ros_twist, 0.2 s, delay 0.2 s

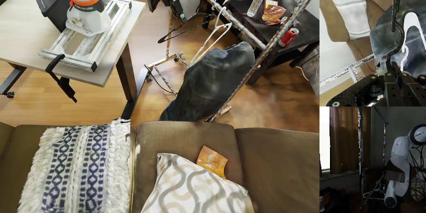R 417 112 340, 74 -55 -38, -7 50 -87, 6. Camera 518 -645 900, -13 43 -89, 96 29 0

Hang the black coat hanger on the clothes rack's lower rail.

twist: {linear: {x: 0.060, y: 0.088, z: -0.020}, angular: {x: -0.02, y: -0.24, z: 0.06}}
gripper: {position: 0.000}
